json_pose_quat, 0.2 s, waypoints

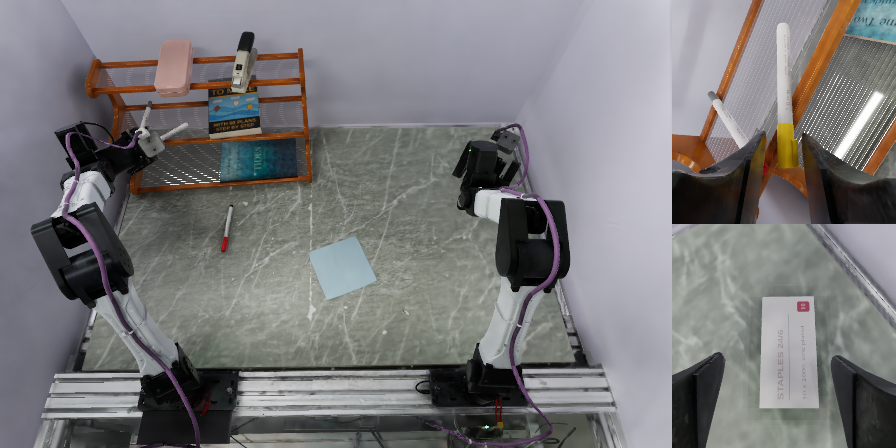R 530 -403 78, 76 -50 -42, -55 -84 0, 83. L 549 447 173, 81 -48 -34, -56 -46 -68, 32. Camera -135 4 952, 50 -1 -86, -1 -100 1
{"right": {"position": [0.530, -0.403, 0.078], "rotation": [0.152, 0.808, -0.242, 0.515], "gripper": 0.083}, "left": {"position": [0.549, 0.447, 0.173], "rotation": [0.079, -0.639, 0.512, -0.569], "gripper": 0.032}}

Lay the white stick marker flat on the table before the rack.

{"right": {"rotation": [0.152, 0.807, -0.243, 0.517]}, "left": {"position": [0.549, 0.448, 0.172], "rotation": [0.077, -0.642, 0.511, -0.567], "gripper": 0.033}}
